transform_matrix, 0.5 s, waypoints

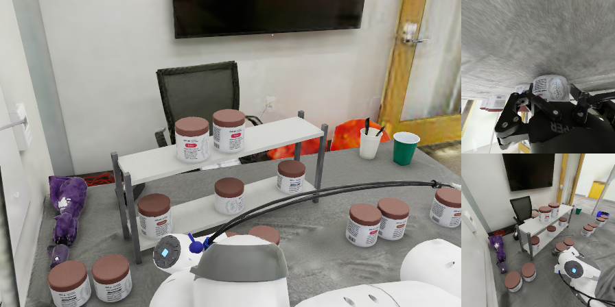R 567 195 24, 50 -51 -70, 72 70 0, 88. Camera -259 433 843, 84 -26 -48, -29 -96 0
matrix: -0.489 0.716 0.498 0.567 0.502 0.698 -0.511 0.195 -0.713 0.000 -0.701 0.024; gripper: 0.088

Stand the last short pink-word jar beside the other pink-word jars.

matrix: -0.486 0.717 0.499 0.530 0.502 0.697 -0.513 0.233 -0.715 0.001 -0.699 0.154
